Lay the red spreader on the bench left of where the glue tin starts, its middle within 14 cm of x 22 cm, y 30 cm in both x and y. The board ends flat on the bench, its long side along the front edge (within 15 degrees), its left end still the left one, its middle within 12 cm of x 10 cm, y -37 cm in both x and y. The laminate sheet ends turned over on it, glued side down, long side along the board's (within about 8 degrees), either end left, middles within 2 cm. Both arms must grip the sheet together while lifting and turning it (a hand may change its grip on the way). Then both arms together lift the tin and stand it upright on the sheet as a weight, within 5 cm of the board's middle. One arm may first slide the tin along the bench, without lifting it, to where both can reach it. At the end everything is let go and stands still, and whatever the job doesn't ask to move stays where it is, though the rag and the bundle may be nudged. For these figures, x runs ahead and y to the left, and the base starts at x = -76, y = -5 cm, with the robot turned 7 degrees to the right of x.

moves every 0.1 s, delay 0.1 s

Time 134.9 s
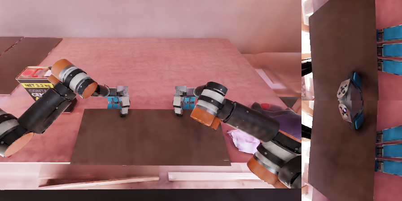C547 R544647364492574433450439438012e605601303 L469647364505574433455562564013e403595306 E500547

R500507496 L499508494
R500498497502500500511 L500499496501500501512
R500493496505500500511 L499493497504500501512
R500493496505500500514 L499493497505500500514
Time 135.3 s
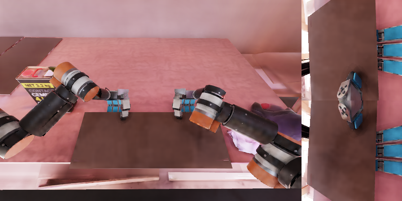C547 R544648363493574434449440438016e605602302 L469649362504574433453561564017e403597305 E500547

R500494497505500500512 L500494497505501500511
R500496498505500500515 L500495498506501500514
R500497498506500500511 L500497498506500500511
R500499499506500500513 L499500499506500500513
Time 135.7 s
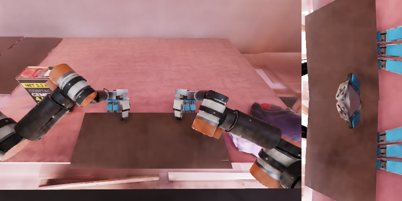C547 R544646362493580440449445434035e607605300 L469646361504580440453555569036e400599304 E500547

R500502501505500500510e508503498 L499502501506500500509
R500505503505500500511e508503498 L500505503505500501511
R501507506505500500509 L500507505505500501508
R500506509505500500520 L500505509505500500520
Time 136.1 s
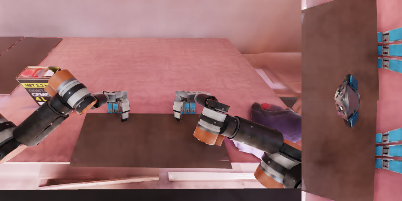C547 R543647363492585447449451429050e610607299 L468647362504585447453548574051e398602303 E500547

R501503512505500500518 L500503512505500500517
R501502512505500500508 L500503512505500500507
R500503512506500499500 L500503512505501500500
R500502510505500499500 L499502510504500500500
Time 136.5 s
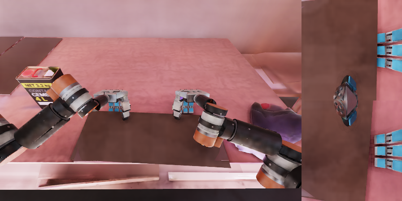C547 R543649368492589455449458425068e611609298 L469649367504589455453542578068e398603302 E500547

R501501499 L499501498
R500501489 L500500488501500500500
R500501486 L500500487
R500500486 L500501487
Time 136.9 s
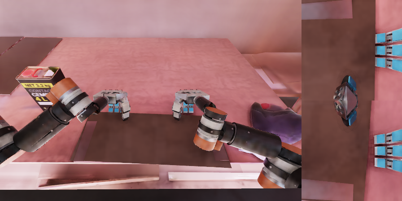C547 R544649367493590458449460424068e611610297 L468649366504590457453540579069e397605301 E500547

R500500486501500501500 L500501486501501500500
R499500487 L500500486
R500501491 L500500491
R500497501 L500497502
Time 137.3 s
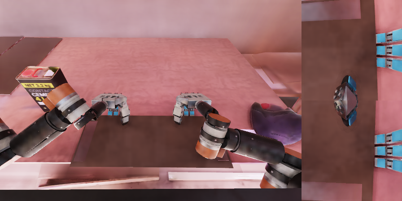C547 R544649361492591459449461423069e613613295 L468649360504591458454539580069e395606299 E500547

R500493509 L500493509
R500489507e501490509 L500489506
R500486502e501491508 L500486501
R500491500 L500491501
